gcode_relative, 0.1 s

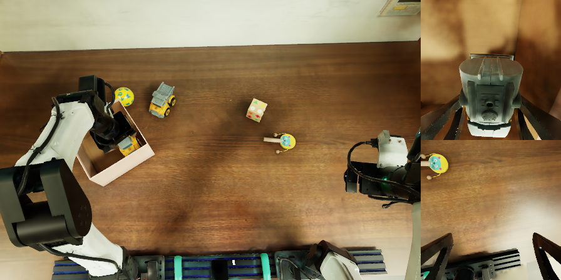R 194 -353 196, 26 -14 -96, -15 -98 10, 95. L 360 276 70, 7 -11 -99, 56 -82 13, 56. Camera 71 25 792, 36 -1 -93, -3 -100 0

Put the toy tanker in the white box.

T2 G91 G1 X0.3 Y0.0 Z0.4 A-0.1 B-0.2 C0.0 S70.6
